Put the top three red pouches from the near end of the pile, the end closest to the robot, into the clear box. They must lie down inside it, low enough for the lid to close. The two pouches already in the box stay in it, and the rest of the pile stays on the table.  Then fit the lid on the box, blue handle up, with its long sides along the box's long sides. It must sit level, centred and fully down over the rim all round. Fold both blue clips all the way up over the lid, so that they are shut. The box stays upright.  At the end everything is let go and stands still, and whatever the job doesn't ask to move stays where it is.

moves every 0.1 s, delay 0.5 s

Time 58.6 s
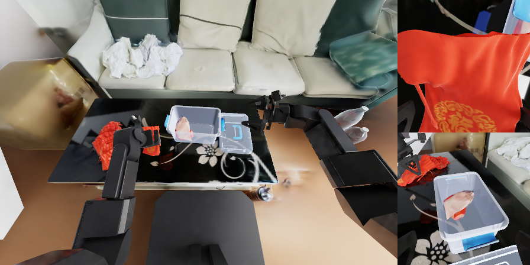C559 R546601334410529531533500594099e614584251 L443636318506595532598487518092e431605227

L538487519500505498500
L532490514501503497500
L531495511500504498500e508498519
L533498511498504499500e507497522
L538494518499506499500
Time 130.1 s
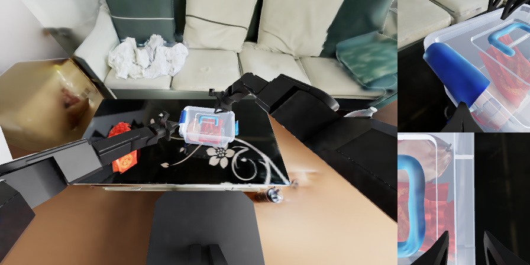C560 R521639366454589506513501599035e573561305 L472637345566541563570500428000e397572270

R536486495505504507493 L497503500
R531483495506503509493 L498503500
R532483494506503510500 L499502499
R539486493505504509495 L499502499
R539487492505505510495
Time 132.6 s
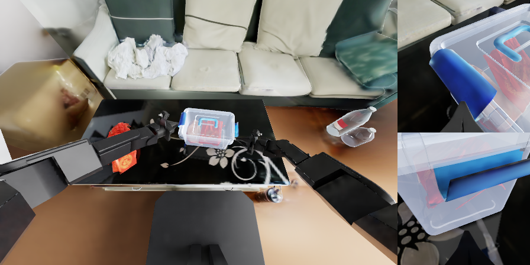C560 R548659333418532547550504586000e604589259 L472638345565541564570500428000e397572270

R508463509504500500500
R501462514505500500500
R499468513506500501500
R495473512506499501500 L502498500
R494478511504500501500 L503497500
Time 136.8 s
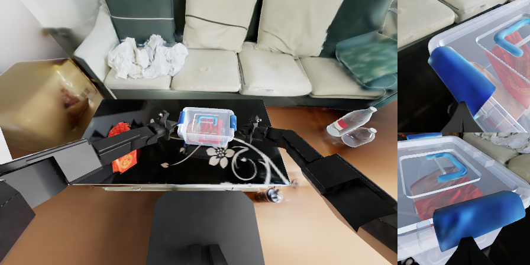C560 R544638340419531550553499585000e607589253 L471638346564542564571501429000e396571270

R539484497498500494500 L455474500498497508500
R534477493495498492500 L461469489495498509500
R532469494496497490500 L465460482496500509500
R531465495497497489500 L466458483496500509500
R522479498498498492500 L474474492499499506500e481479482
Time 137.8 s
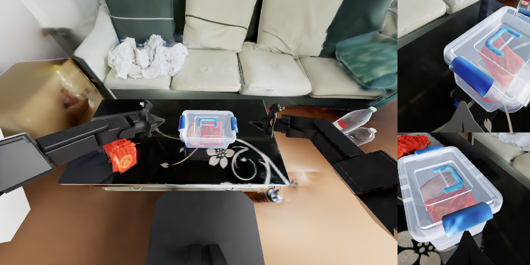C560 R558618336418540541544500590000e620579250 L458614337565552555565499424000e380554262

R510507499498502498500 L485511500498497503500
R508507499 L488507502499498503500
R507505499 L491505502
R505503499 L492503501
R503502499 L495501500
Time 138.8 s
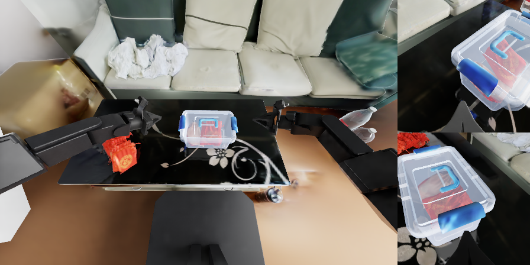C560 R560618337419542541545499589000e622577250 L455615338563553557567500426000e379553260

hold
hold
hold
R495506487501504501500
R491511474501509502500
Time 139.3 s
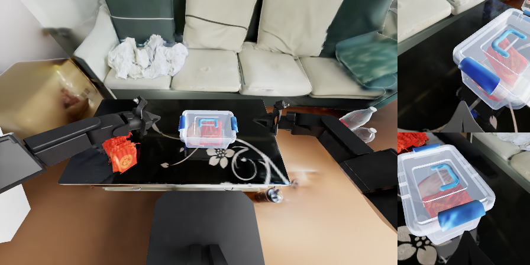C560 R560618337419542541545499589000e622577248 L455615338563553557567500426000e379552260

R482514458500508503500
R483504472501503502500
R483497480503504502500
R485498482505509502500
R477508464503509504500
R477508470500504504500
R477504482502505503500
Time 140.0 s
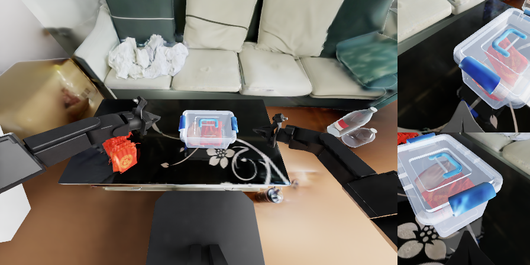C560 R560627325425543550556502583000e622581234 L455615338563553557567500426000e379552260

R478504492505510502500
R470513479503511505500
R472511479501505505500
R475509492502506503500
R474511503504509501500
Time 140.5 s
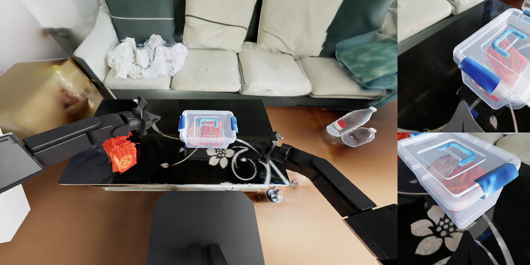C560 R556631315433541561567501574000e618585220 L455615338563553557567500426000e379552260

R464516500503510505500
R470515494500505505500
R478521495499506502500
R478521503502509501500
R467526502501510503500
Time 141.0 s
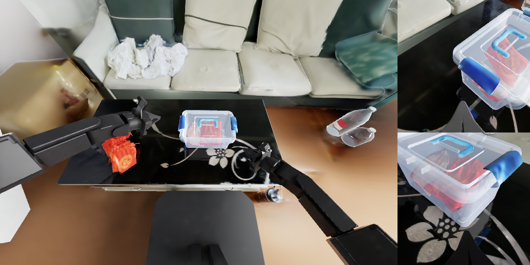C560 R548638312445536576580496560000e606593210 L455615338563553557567500426000e379552260

R470518499499505503500
R476517502500505502500
R478518506503508501500
R469526506501510502500
R471515506500505503500
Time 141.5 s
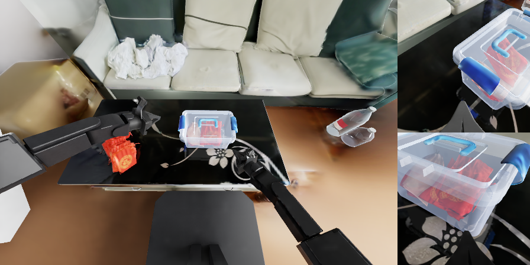C560 R536648311456532584588498547000e591601207 L455615338563553557567500426000e379552260

R477508520501502502500
R482505534503502500500
R485503532503502500500
R483496525
R489496519
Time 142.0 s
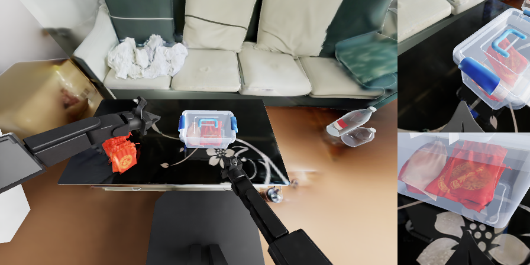C560 R524659308465532588593502536000e576606208 L455615338563553557567500426000e379552260

R490495523
R487490527
R487490525
R488492520
R490493518
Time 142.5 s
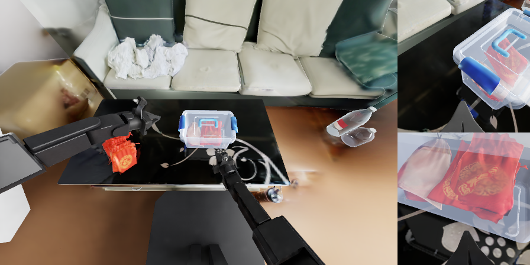C560 R520663316467531589594501534000e569609215 L455615338563553557567500426000e379552260

R489492518
R489491519
R489490519
R490491516
R490490517e500500518
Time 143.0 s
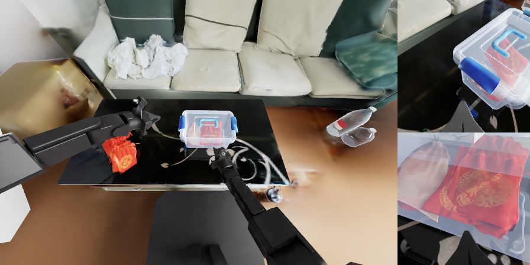C560 R518662322467530590594501534000e567609220 L455615338563553557567500426000e379552260

R490491518e500500519
R490490518
R495490515
R497491512
R497491512
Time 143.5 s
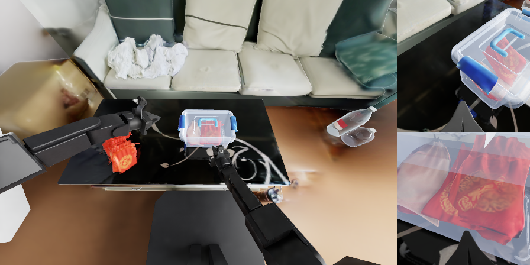C560 R516663325468530590594501533000e566609224 L455615338563553557567500426000e379552260

R497491512
R497491512
R499492510
R499494506
R499496503
R498497501
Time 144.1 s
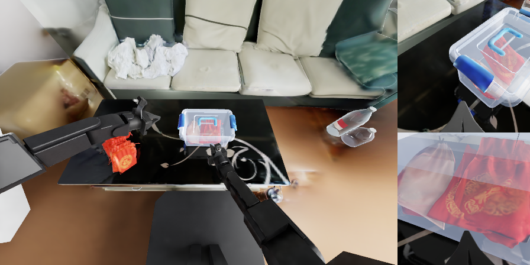C560 R514662327467530589594501535000e565610227 L455615338563553557567500426000e379552260

R499498501
hold
R504499492
R507499484
R509493474
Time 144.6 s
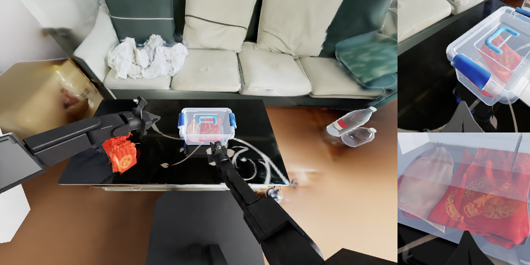C560 R514661329467529590594500534000e566609227 L455615338563553557567500426000e379552260

R513494466
R512496466
R507497479
R505495485
R506496483
R508499479
R508502479
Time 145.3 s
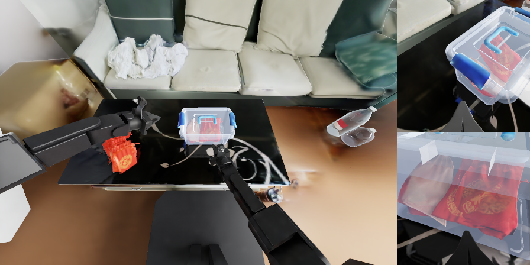C560 R517657322467528590594500535000e569609221 L455615338563553557567500426000e379552260

R506501483
R505499485
R505500484
R506502483
R506503485
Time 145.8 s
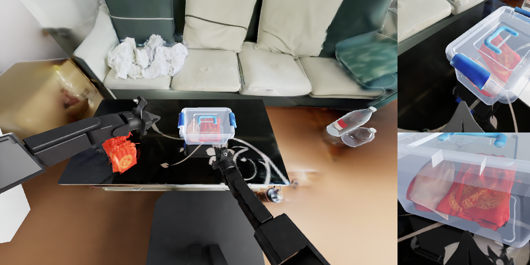C560 R519654318466527590594500535000e571608215 L455615338563553557567500426000e379552260

R505504488
R504504490
R504505490
R504505490
R503505492
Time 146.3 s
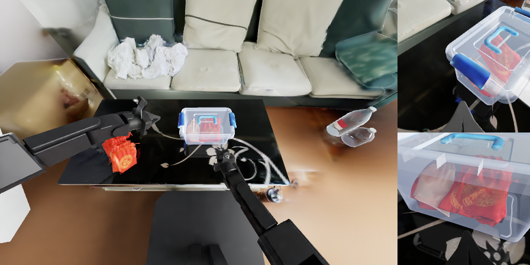C560 R520652315466527590594500535000e573607212 L455615338563553557567500426000e379552260

R502502497
hold
hold
hold
hold
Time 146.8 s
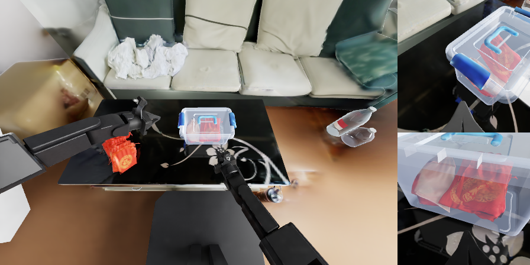C560 R521653313466528590594500535000e573607210 L455615338563553557567500426000e379552260

R500500499499500500540 L500500500500500500540
R500500499499500500540 L500500500500500500540
R500500499500500500540 L501500500500500500540
R500501499500500500540 L500500500500500500540
R500501499500500500540 L500500500500500500540
R500502499500500500540 L500500500500500500540
R500502499499500500527 L500500500500500500528
R500502500499500500513 L500500500500500500515
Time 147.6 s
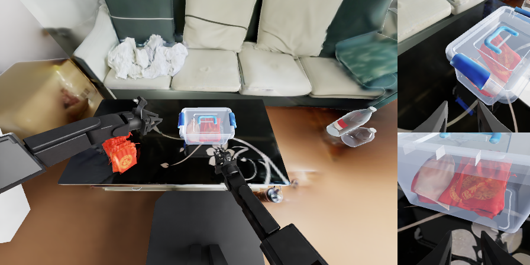C560 R521653313467529590594501535041e574607209 L455615338563553557567500426041e379552260

L500500500500500500505
hold
hold
hold
hold
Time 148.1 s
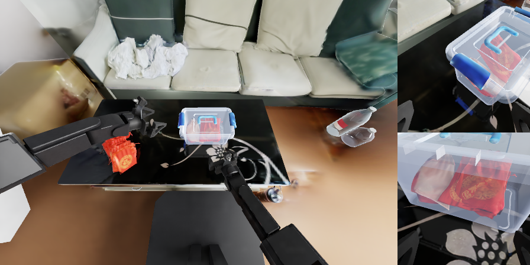C560 R521653313467529590594501535098e574607209 L455615338563553557567500426098e379552260

hold
hold
hold
hold
hold
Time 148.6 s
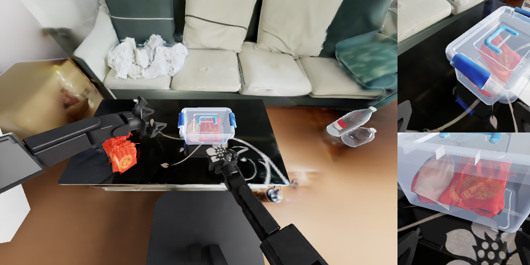C560 R521653313467529590594501535098e574607209 L455615338563553557567500426098e379552260

hold
hold
hold
hold
hold
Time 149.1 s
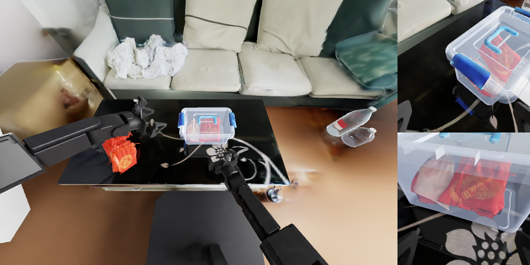C560 R521653313467529590594501534098e574607209 L455615338563553557567500426098e379552260

hold
hold
hold
hold
hold
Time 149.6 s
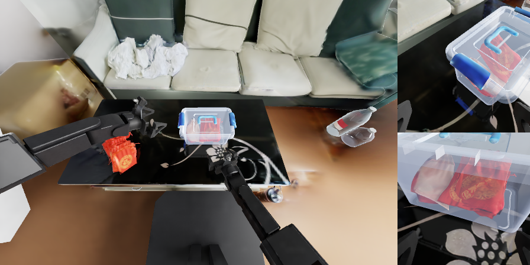C560 R521653313467529590594501534098e574607209 L455615338563553557567500426098e379552260

done
